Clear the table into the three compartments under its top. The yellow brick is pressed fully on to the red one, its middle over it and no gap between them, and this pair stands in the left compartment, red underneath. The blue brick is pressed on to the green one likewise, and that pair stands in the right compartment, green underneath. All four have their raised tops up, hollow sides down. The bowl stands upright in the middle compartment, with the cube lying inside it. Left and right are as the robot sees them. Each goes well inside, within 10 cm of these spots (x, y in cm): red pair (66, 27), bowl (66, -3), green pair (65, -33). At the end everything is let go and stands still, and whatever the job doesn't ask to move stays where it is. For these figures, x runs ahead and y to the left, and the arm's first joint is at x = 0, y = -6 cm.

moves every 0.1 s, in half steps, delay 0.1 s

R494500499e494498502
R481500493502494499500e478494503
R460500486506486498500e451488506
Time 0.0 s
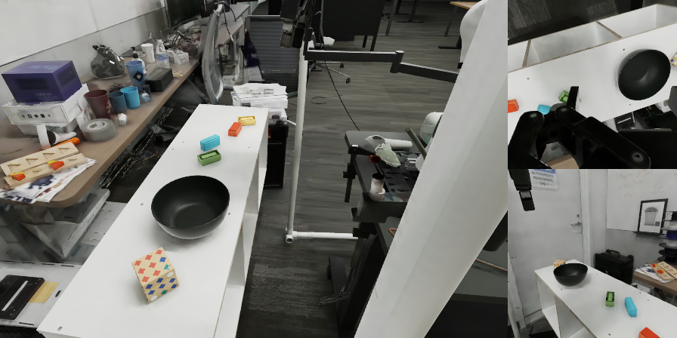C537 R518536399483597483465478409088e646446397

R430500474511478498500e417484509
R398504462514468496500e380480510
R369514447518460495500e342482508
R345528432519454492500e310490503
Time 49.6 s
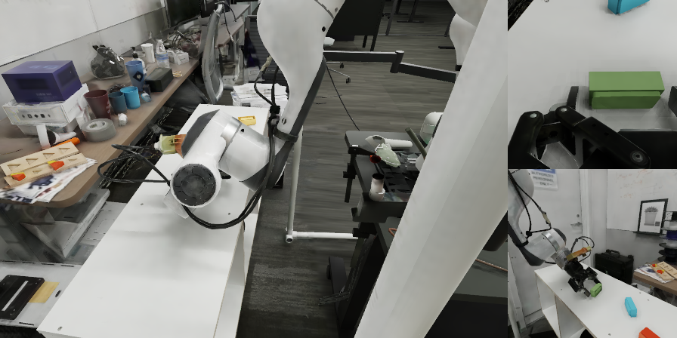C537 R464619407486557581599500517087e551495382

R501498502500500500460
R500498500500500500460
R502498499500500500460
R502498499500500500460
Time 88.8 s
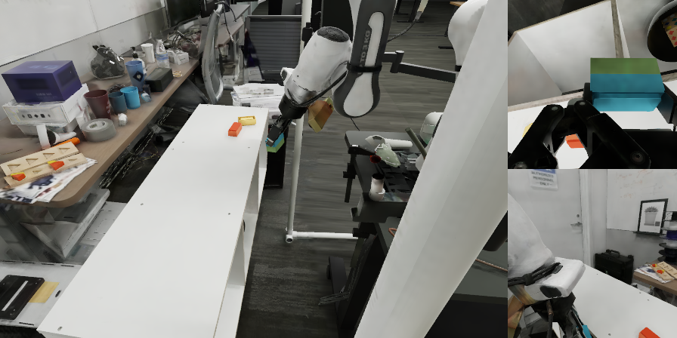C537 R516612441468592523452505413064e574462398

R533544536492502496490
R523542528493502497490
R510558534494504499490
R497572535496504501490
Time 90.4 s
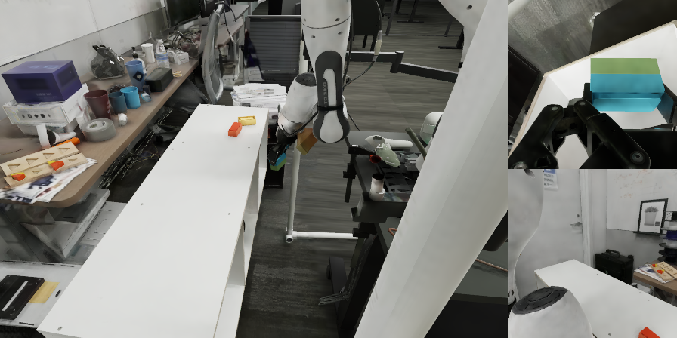C537 R521650466481595524441508420064e553494420

R471596536494512509490
R469598537493514512490
R465598535493514514490
R461596535493514519490
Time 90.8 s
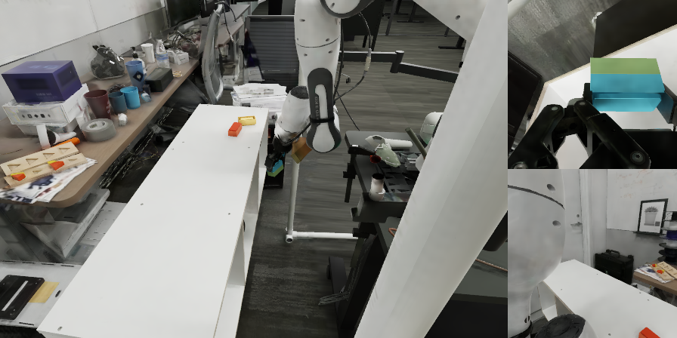C537 R519662471481595523437506422064e551506426

R454594533495512522490
R448592534496512527490
R438586529498506530490e517618551
R429580527501502531490
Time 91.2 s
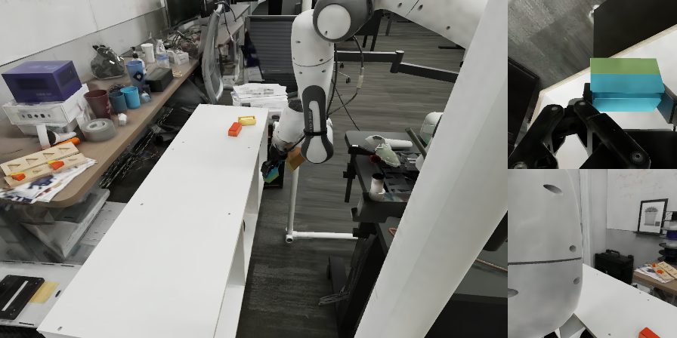C537 R515674477476594523434502425064e551519432

R418568525504492528490
R413556524508484526490
R415542520508480523490
R420530517508478519490
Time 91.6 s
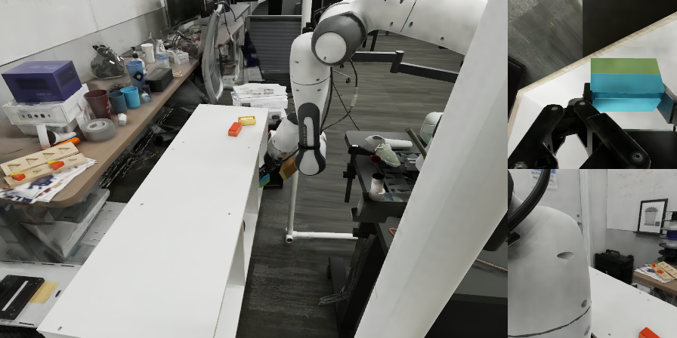C537 R506684480467591525437498422064e553532435

R428520511508478516490
R436512509507476514490
R444510506506478513490e523540528
R450510504505478511490e524538530
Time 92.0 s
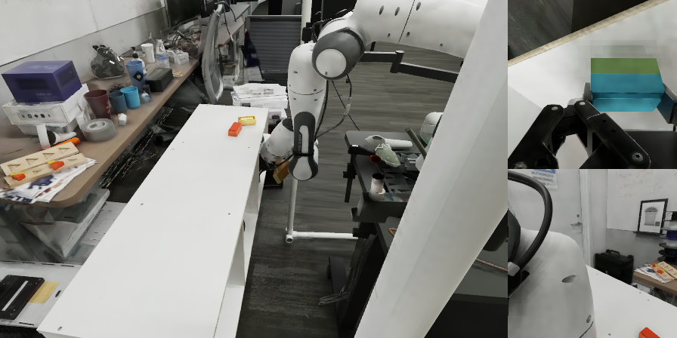C537 R497686482460588526445499417064e554540435

R457512504502482511490
R464512507502486511490
R469514504501488509490
R472516502503488508490
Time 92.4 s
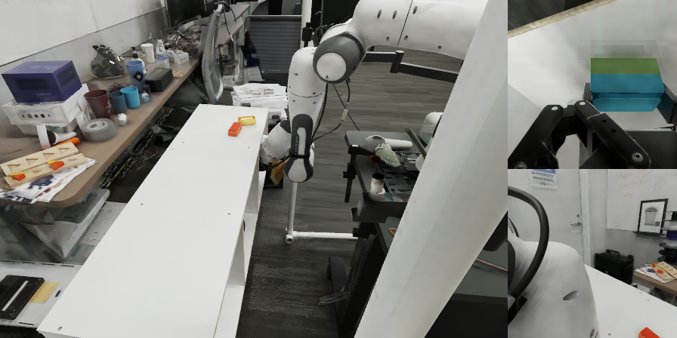C537 R492687482456586525451501413064e556543437

R477514498500490507490
R480514499499492506490e523526523
R483516499499492506490
R487516502499494506490
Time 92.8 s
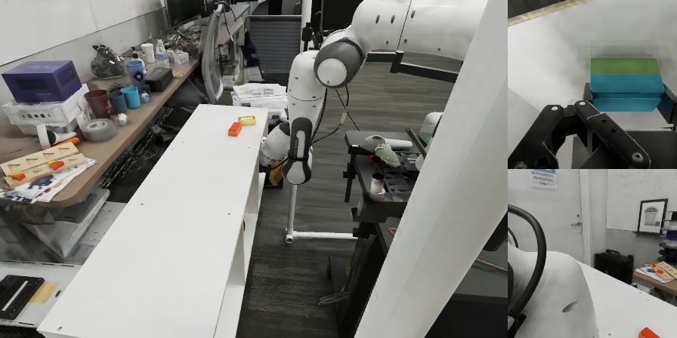C537 R489689482454585525455502411064e557546437

R489516505498496504490
R491514504
R491510501
R491506501
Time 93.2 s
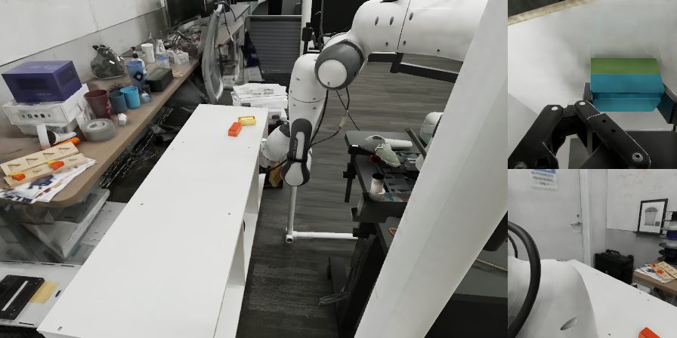C537 R489691483453585524456502410064e558548438

R493504500
R493504500
R494504499
R494504499
